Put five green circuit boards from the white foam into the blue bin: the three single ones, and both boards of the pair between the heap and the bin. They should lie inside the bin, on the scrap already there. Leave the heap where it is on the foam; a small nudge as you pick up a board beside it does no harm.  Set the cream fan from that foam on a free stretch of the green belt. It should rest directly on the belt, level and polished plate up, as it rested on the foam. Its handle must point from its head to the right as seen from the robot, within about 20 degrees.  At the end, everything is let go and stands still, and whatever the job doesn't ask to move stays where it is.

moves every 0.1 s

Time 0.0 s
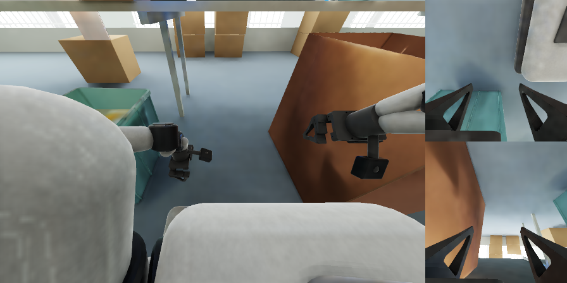C546 R577564316501584554400500500089e619557231 L473615319501600498500498400089e416527267

R505484500500503500500 L502481499500505500500 B500500498
R511466501500505500500 L503462498500510500500
R514456503501506500500 L503449501501512500500
R510466502502504502500 L501449502502511501500e505450486
R507481499496503499500 L499467500501507501500e506454496
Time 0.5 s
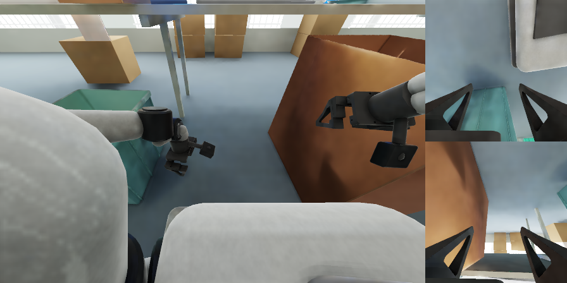C546 R580553317503583556400499505089e619554233 L474602317501600497484497401089e416518262

R510470501500504500500 L500462502501507501500
R509476500498504499500 L501473503501505500500
R510470501501505500500 L502464500501507500500
R509477500498504499500 L502475498500505500500
R510470501500504500500 L501466499500507500500e506456498
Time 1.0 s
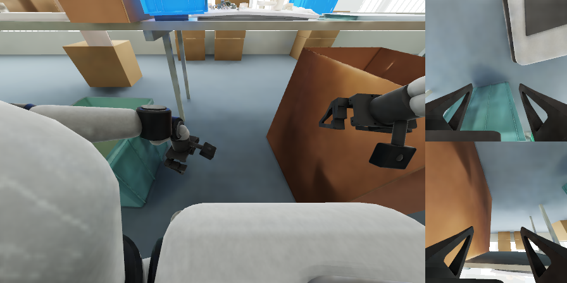C547 R585554317506583556401500512089e620554232 L477601317500600498473498404089e418514263

R508477500498503499500 L500475498499505500500e507458502
R511468500499505499500 L502460506503507500500
R514461501503506501500 L504452504502510500500
R511469500499505499500 L502465500500507500500
R512467501501505500500 L500463500501507501500
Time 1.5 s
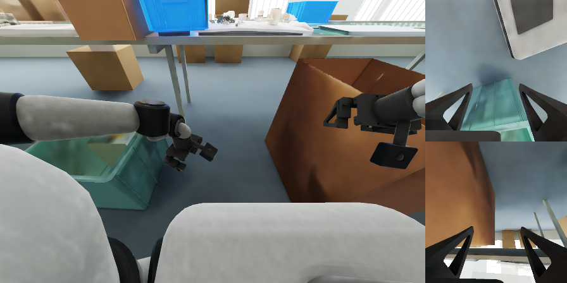C545 R582552317509582556402499518089e613553230 L472596317500600499461499408089e414507261

R508475499498504498500 L501476497499505500500e504464502
R510470500501504499500 L501467499500506500500e505458498
R508476499498503499500 L501473502501504500500
R511470500500504500500 L503461504502507500500
R509477500498504499500 L502475499500506500500
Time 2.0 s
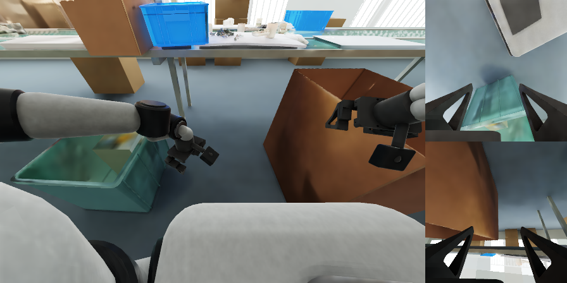C545 R590551319513582555403500523089e618552230 L478594317500600499452499413089e420503261

R511470501500505500500 L500467499500507500500
R508476500498504499500 L500475500499504500500
R510468499499505499500 L501466499499507500500e504461499
R513462501502506501500 L502455500500510500500e505456494
R511469499499505499500 L503463502501507500500
